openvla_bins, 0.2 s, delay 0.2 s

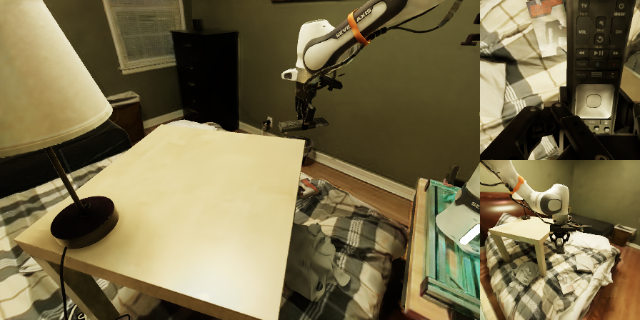R 242 -136 896, 6 83 56, 14 55 -82, 50. Camera 818, -4 -82 -57

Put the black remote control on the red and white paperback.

133 145 144 128 124 124 30
